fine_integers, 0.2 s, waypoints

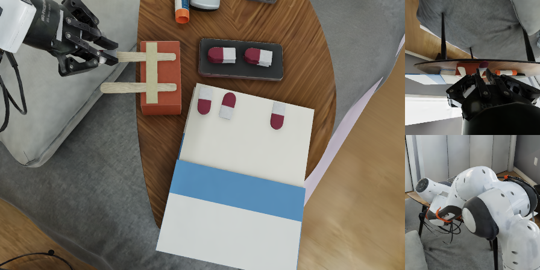R 589 -305 47, 10 -62 -78, 99 15 0, 25. Camera 299 -480 629, 27 0 -96, 10 -99 3
58897,-30460,4674,16653,19421,-5878,2451

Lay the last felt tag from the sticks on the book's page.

57958,-26704,5206,16739,19396,-5758,3
